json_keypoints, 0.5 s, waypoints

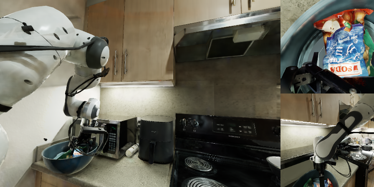R 507 297 92, -17 8 -98, -89 41 19, 89. Camera -25 -299 424, 93 37 7, 37 -93 3
{"arm": {"points": [527.5, 286.9, 209.4, 555.3, 274.4, 81.2, 458.3, 319.1, 102.0]}}

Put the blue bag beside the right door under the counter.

{"arm": {"points": [521.2, 288.4, 182.9, 550.7, 273.8, 56.2, 457.7, 319.1, 72.6]}}
